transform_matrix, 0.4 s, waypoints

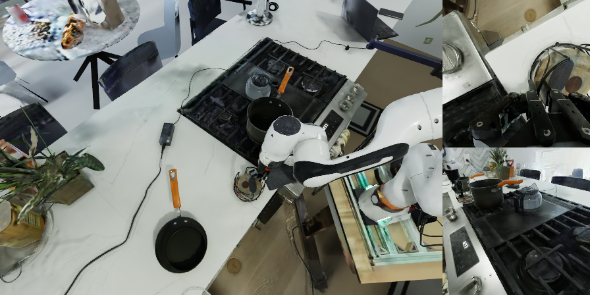R 547 -78 61, 6 1 -100, 94 35 6, 14. Camera 724 268 893, -2 -51 -86, -100 5 0
matrix: -0.345 0.937 0.056 0.547 0.938 0.345 0.014 -0.078 -0.006 0.057 -0.998 0.061; gripper: 0.014

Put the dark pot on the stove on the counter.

matrix: -0.359 0.932 0.051 0.538 0.933 0.358 0.018 -0.076 -0.002 0.054 -0.999 0.060; gripper: 0.046
